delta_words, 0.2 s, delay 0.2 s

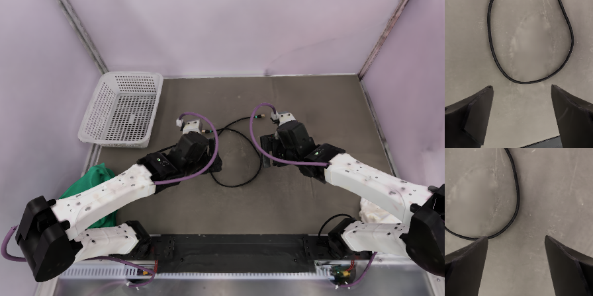R 140 734 386, -28 72 63, 95 13 27, 69. L -68 713 353, 28 71 64, 94 -33 -5, 69. Camera 855, -3 87 49, 100 3 0

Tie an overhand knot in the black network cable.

R left 47 up 4 away 64 tipaway 5 ccw 15 close 13 L left 1 down 20 away 8 tipaway 5 ccw 9 tipleft 8 close 13
